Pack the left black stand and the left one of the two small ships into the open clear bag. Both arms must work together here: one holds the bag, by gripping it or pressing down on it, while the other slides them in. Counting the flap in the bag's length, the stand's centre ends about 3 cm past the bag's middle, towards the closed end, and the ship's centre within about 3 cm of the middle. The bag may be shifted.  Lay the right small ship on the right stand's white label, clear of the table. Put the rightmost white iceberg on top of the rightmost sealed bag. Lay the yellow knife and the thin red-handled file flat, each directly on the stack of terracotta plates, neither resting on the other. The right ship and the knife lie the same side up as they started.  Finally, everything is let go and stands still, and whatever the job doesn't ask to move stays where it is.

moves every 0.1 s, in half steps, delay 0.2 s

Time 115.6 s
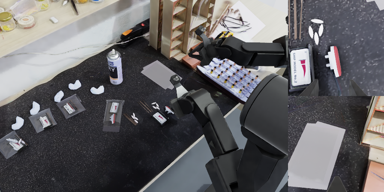C549 R542701477431558544553501584000e649677464 L524718423468580550584500554031e556704327

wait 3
L493520507500486500500
L489536513500476500500
L500542518496480496500
L505536516496488496500e500500522
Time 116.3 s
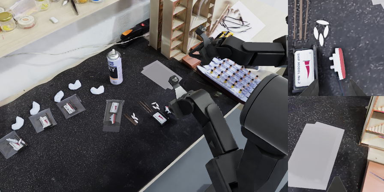C549 R542701477431557544554500584000e650677464 L522720424463580548580501560031e557704328

L495528512500492498500e481500510
L497526512
L496524500
L498522500
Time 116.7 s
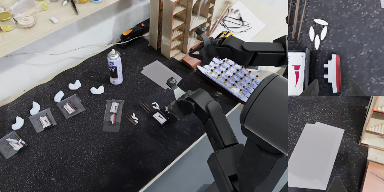C549 R542701477431557544554500584000e650677464 L522725427461580546576499565031e558704332

L496518502
L494520501e474498502
L494520501e470498501
L492518503
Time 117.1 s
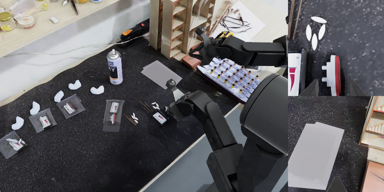C549 R542701477431557544554500584000e650677464 L522728428462581546575497566031e556704332

L500514502
L504510500
L504506500
L504506502
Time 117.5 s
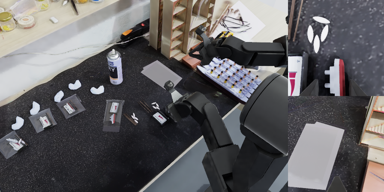C549 R542701477431557544554500584000e650677464 L521729428461580545576500565031e553704332

L504506500
L504502500
hold
hold
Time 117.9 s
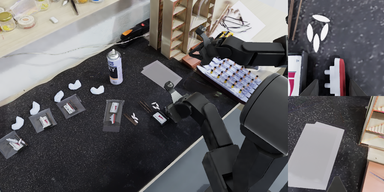C549 R542701477431557544554500584000e650677464 L521730428461581545576500565031e553704332

L502500500500498500495
L502502500500498500495
L504502500500500498492
L504502500498500498492
L502500500500500500492
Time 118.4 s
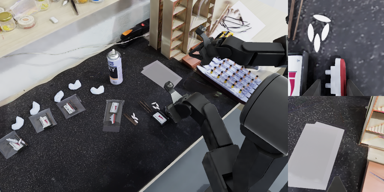C549 R542701477431557544554500584000e650677464 L520730428461581545575500566024e553704332

L502500502500500500492
L502500500500500500492
L500500502500500500493
L500500500500500500493
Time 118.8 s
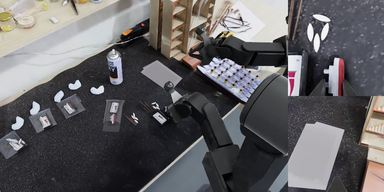C549 R542701477431557544554500584000e650677464 L521730428461581545575500566017e553704332

L500502500500500500495
L500502500500500500506
L500478500
L500456500
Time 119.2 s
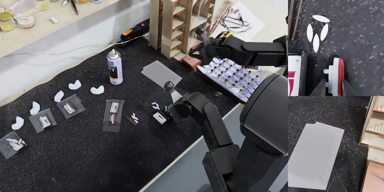C549 R542701477431557544554500584000e650677464 L521730428461581545575500566016e553704332

L490440495
L477430492508500505500
L458444480507500507506e456494480
L447464469505500507500e451492467
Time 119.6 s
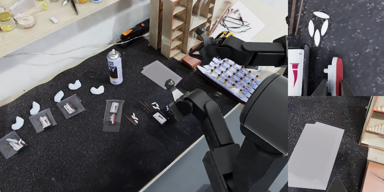C549 R542701477431557544554500584000e650677464 L522726426464583542575499566014e553704332

L447480465501500506500
L460480474
L471482483
L475492486
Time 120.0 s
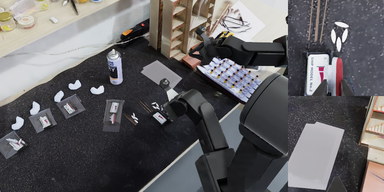C549 R542701477431557544554500584000e650677464 L516721422463582544576499565014e547703328

L483500488
L483506486
L483510486
L483514484
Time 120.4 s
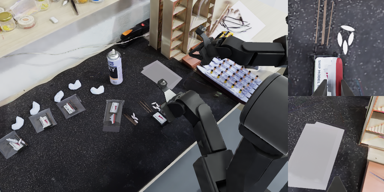C549 R542701477431557544554500584000e650677464 L514721422463581546576498565013e546703326

L486522483
L488520481
L488514481
L489508485
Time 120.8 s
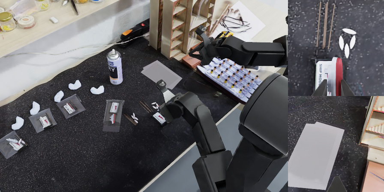C549 R542701477431557544554500584000e650677464 L513722422462580546576498565013e546702326

L489506485
L489506485
L489506485
L493504489
L496502496
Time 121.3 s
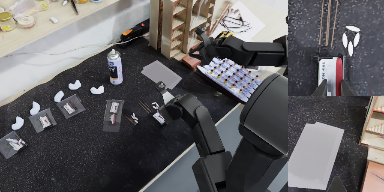C549 R542701477431557544554500584000e650677464 L512723421462580546576499565013e545702325

hold
hold
hold
hold
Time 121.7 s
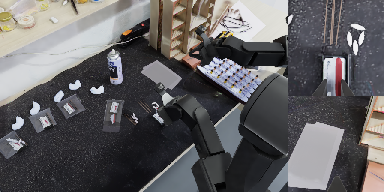C549 R542701477431557544554500584000e650677464 L511724420462581545576500565013e545702324

hold
L500508498
L500514498
L501522494
L500518496
L500516498
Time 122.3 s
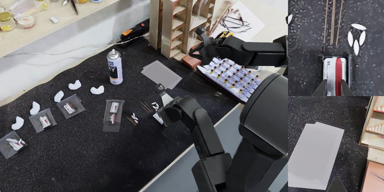C549 R542701477431557544554500584000e650677464 L511725420461580546576499565013e545702324

L500516500
L500518498
L502514498
L502508498
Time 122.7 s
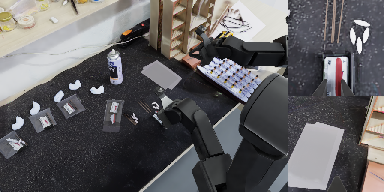C549 R542701477431557544554500584000e650677464 L511728419461580546576499565013e546702323

L500504500
L500504500
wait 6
L500502500500498500514
L500500500
